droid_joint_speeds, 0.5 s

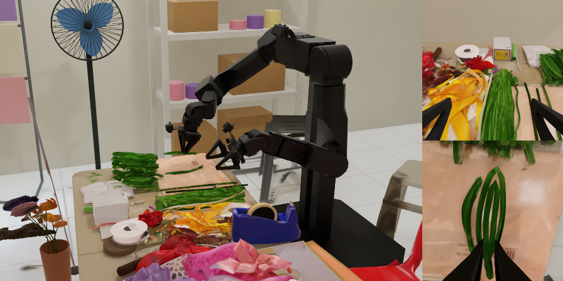R joints -46 28 74 -99 -54 -62 72, 442 -128 83, 27 1 -96, 7 -100 0, 13. L joints -1 -5 1 113 5 1 -43, 446 225 176, 93 -1 -36, -1 -100 -1, 99. Camera 985 1688 821, -32 -88 -34, -94 34 0

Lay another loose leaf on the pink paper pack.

[0.11, -0.03, -0.01, 0.20, -0.10, 0.14, -0.05, 0.74, 0.19, 0.13, -0.01, -0.17, -0.07, 0.16, -0.20, 0.56]
